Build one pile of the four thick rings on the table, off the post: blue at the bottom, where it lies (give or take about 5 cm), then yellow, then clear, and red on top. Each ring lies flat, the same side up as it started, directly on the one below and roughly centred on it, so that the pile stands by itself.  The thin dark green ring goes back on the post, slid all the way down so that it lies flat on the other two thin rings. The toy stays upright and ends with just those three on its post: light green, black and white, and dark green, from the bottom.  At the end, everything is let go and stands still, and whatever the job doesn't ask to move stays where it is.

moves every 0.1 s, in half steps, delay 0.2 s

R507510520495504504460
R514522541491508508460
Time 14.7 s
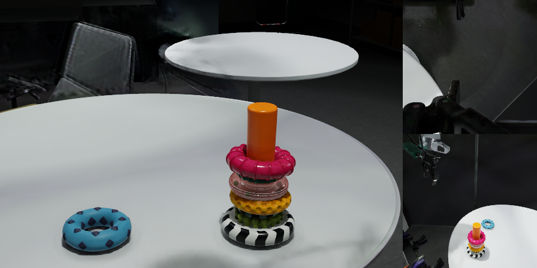C521 R513525368502596472470474408084e626434355

R521534564486514512460
R529540578482516516467
R533542580480516520476
R525528556485512516485
R523526551486512517494
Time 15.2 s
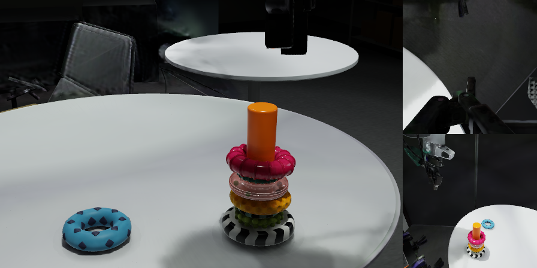C521 R516530377497594467465468412050e627434356

R523526554486514517500
R527530564485516519500
R525524553488512516500
R524528558486512517500
R521530561486514517500
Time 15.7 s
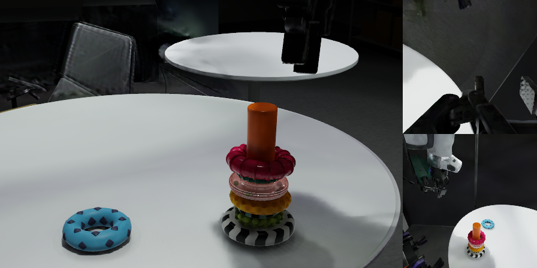C521 R521536390486590459461457419039e628434358

R523538572483516517500
R517532559486512515500
R518534564486514515500
R517536568486514515500
R520540578483516517500
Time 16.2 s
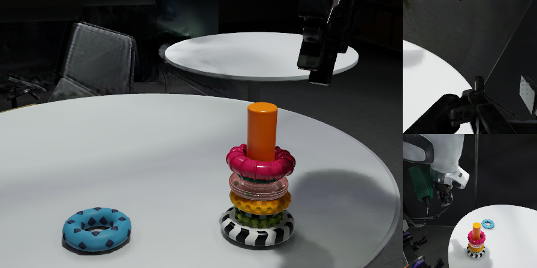C521 R526541401475584453458446427039e626434361

R515532566488512513500
R515532572488512513500
R513532576486512515500
R517534583485514516500
R515528569486510512500
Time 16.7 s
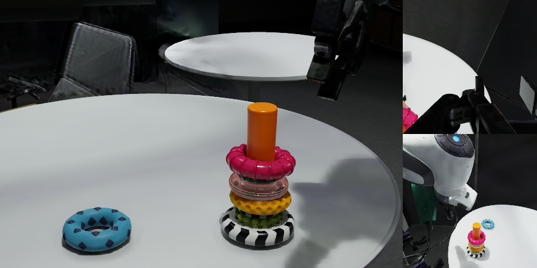C521 R530547412463577449457437436039e620434366

R518530572486510512500
R515532575485512513500
R518536585482514516500
R515530572485510513500
R516536576486510512500
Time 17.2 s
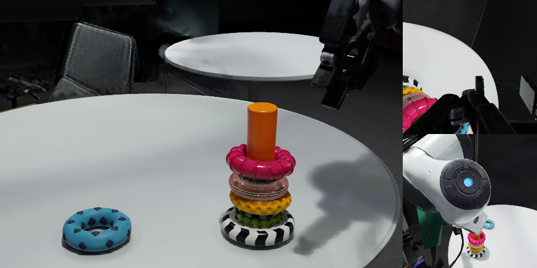C521 R534553423453570446457429445039e610434372

R513540579485510513500
R515544588483512514500
R515538572486508512500
R516544576486510512500
R510544576485510513500
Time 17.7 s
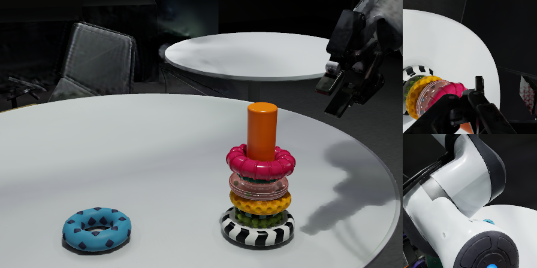C521 R538560437442560445458420457039e593440385

R508542576485510516500
R507540568486508515500
R502538560488508513500
R497532548489506512500
R493524541491504511500
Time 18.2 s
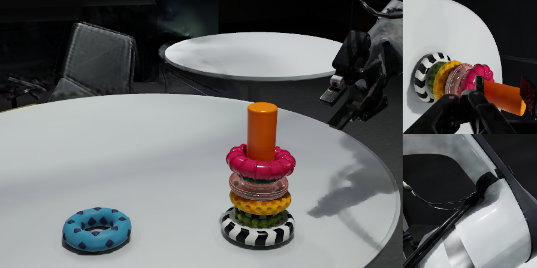C521 R542568448434551445461414467039e583450398

R492516533494504511500
R492510531495502510500
R492506528495502510500
R493504525497502508500
R494504524497504508500
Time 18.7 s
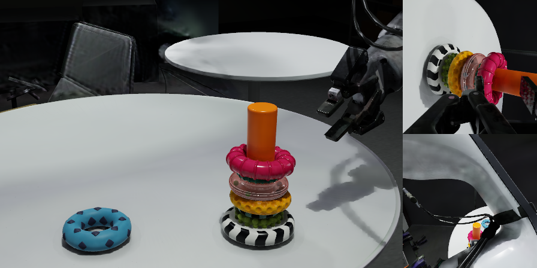C521 R542573454430546445462411473039e580458406

R494504521497504508500
R493500517497502508500
R493496514497502508500
R494494511498500507500
R495492510498500507500
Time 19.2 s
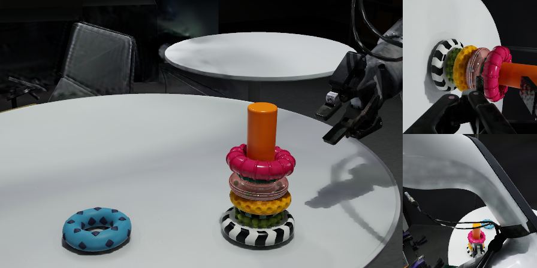C521 R542575456429545446463411475039e579461409

R494490508500500506500
R494490508501500507500
R495492507500502506500
R498496504
hold
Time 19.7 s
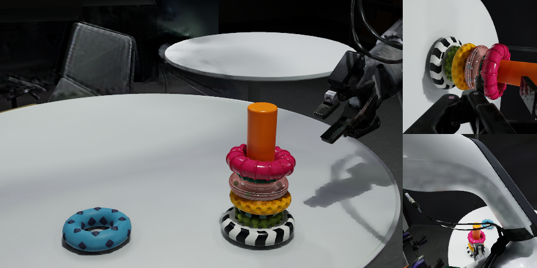C521 R541575457428543445465410475039e579462410

hold
hold
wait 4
R479512500
R457526500
R442536492
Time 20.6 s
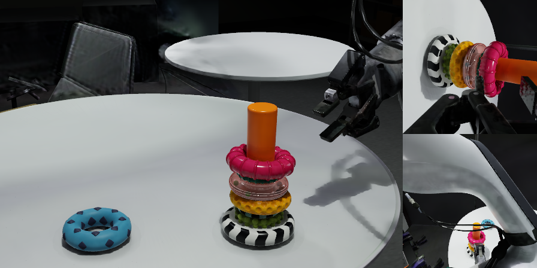C521 R541575458427542446466409476039e579462411

R441544488
R450546485
R462536490502500493500
R471528491503500495500
R478522493503502495500
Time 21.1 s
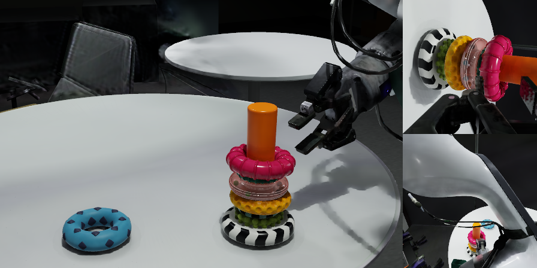C521 R531579455426539445468408477039e576465411

R483518493503502495500
R485518492503502495500
R486518491503502495500
R485518489503502495500
R487520488503502495500
